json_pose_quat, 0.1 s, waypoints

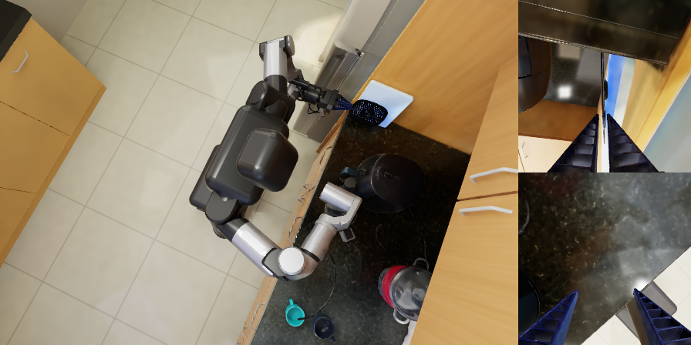R 389 -72 137, 26 -23 -94, -67 -74 0, 75. L 290 467 76, 100 1 6, 0 98 -21, 13. Camera 129 -209 1353, -8 17 -98, 91 41 0
{"right": {"position": [0.389, -0.072, 0.137], "rotation": [0.062, 0.918, -0.355, 0.165], "gripper": 0.075}, "left": {"position": [0.290, 0.467, 0.076], "rotation": [0.724, -0.077, 0.681, -0.074], "gripper": 0.013}}

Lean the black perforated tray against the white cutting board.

{"left": {"position": [0.250, 0.470, 0.105], "rotation": [0.721, -0.077, 0.685, -0.071], "gripper": 0.012}}
